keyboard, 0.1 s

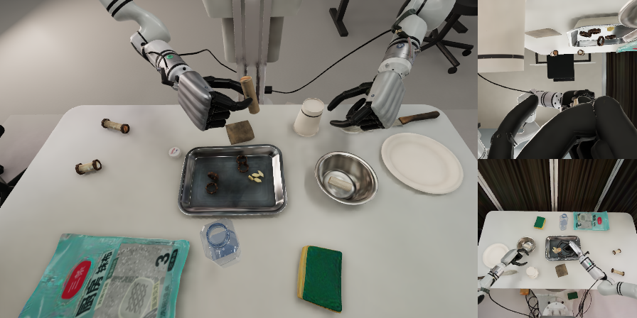R 8 268 314, 96 -23 14, 11 -16 -98, 20, tips -32 95 115, -51 112 136, -39 71 78, -49 76 61, -64 78 50. L 199 347 335, -96 26 10, -12 -4 -99, 39, tips 22 91 125, 42 126 144, 33 73 79, 47 77 69, 61 81 58. Camera 469, -4 84 54, 100 4 0

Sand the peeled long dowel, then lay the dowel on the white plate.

R> x20 L> a24 r7 s7 k1 e1 j4 z8
